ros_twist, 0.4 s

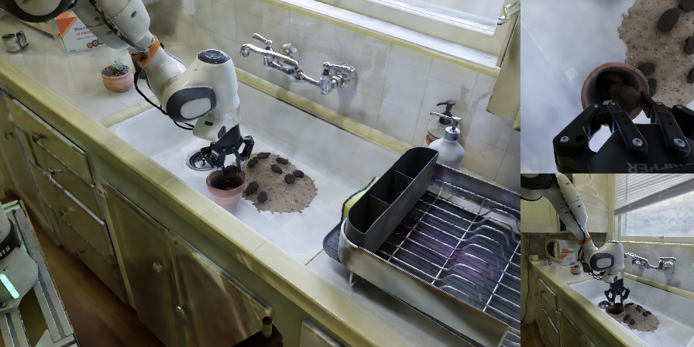R 577 24 124, 11 4 -99, 95 -29 9, 34. Camera 91 -843 918, 43 64 -63, 83 -56 0

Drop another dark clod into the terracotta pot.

twist: {linear: {x: -0.024, y: 0.003, z: -0.005}, angular: {x: 0.02, y: 0.00, z: 0.01}}
gripper: {position: 0.005}
